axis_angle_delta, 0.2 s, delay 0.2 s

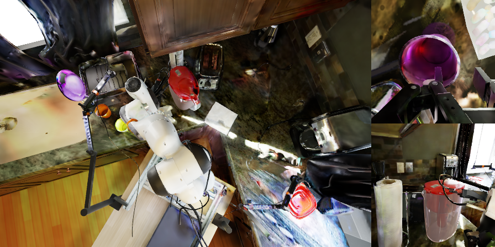R 272 424 113, 11 5 -99, -90 -41 -12, 42. Camera 37 39 1354, 18 10 -98, 50 -86 1

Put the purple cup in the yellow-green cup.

position: 0.1 -0.5 -2.1; gripper: 4.2
